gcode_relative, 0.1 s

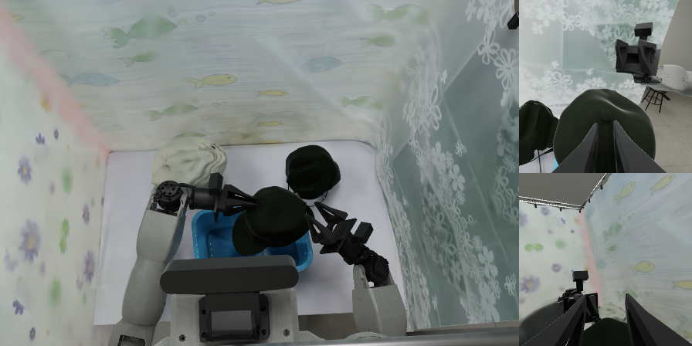R 342 -177 436, 60 67 44, 79 -58 -20, 40. L 392 -31 366, -12 -99 -1, -98 12 16, 16. Camera 70 -33 1408, 36 -2 -93, -4 -100 0

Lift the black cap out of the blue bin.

T1 G91 G1 X0.0 Y0.0 Z0.0 A0.0 B0.0 C0.0 S40.3
T2 G91 G1 X7.0 Y2.9 Z8.4 A-1.6 B0.2 C0.1 S0.0
